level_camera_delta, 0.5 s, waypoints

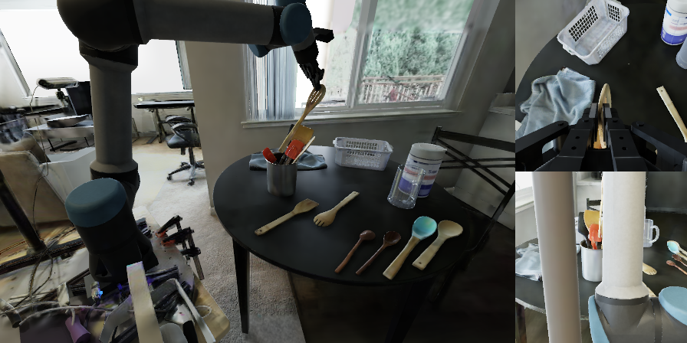R 216 63 832, 44 81 38, 36 23 -91, 5. Camera 509, -1 45 89, 100 3 0

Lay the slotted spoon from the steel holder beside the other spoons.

R555533400470498514495
